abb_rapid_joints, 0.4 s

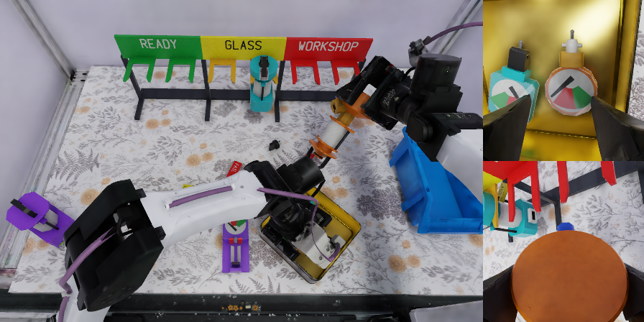R joints 0 91 69 -8 -12 31, 464 -246 207, 85 22 -48, -9 -84 -54, 87. L joints -58 123 92 -41 28 77, 211 -120 43, -25 -48 -84, -68 70 -20, 65. Camera 14 7 708, 50 0 -87, 1 -100 1
T_ROB_R: MoveAbsJ [0.2,91.4,68.8,-7.6,-11.8,31.4], vmax, fine, tool0;
T_ROB_R: g_MoveTo 87.0;
T_ROB_L: MoveAbsJ [-58.4,122.9,92.3,-41.5,28.4,76.7], vmax, fine, tool0;
T_ROB_L: g_MoveTo 65.1;

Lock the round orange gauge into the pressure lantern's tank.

T_ROB_R: g_MoveTo 46.7;
T_ROB_L: MoveAbsJ [-58.5,122.7,92.6,-42.6,27.8,76.7], vmax, fine, tool0;
T_ROB_L: g_MoveTo 65.8;
